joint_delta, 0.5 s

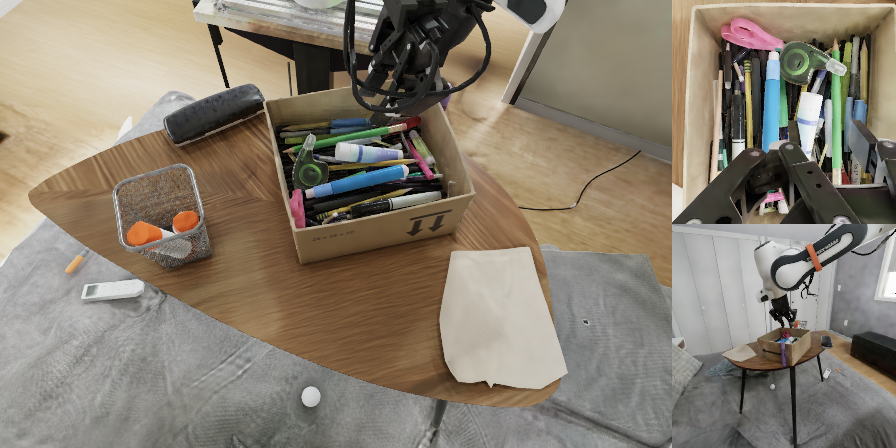R joints 30 18 3 -95 -27 108 -77, 588 264 158, 22 -37 -90, -86 -52 0, 42. Camera 941 319 552, -42 -12 -90, -28 96 0

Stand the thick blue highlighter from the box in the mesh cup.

R543590504637476421546501
